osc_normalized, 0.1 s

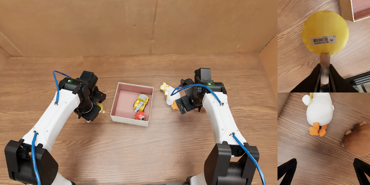R 364 -273 147, 21 2 -98, 38 -92 6, 92. L 306 174 157, -6 3 -100, -50 -87 0, 13. Camera 51 -33 903, 44 -1 -90, -2 -100 0

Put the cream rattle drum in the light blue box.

[0.000, 0.000, 0.000, 0.000, 0.000, 0.000, -0.99, 0.057, -0.147, 0.015, -0.025, -0.003, 0.102, 0.83]
